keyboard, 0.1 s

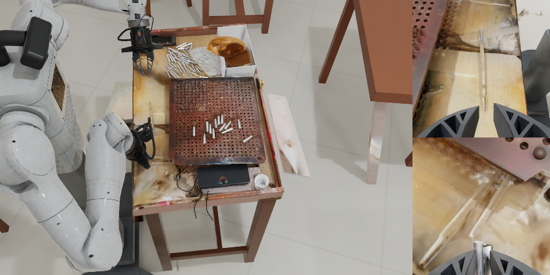R -196 1133 658, 31 93 22, 58 1 -82, 11. L -220 1078 992, 10 74 -66, -99 0 -14, 22. Camera 1203, 0 84 55, 100 0 0

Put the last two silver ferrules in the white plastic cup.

R> d24 r6 s5 i1 q1 l1 x2
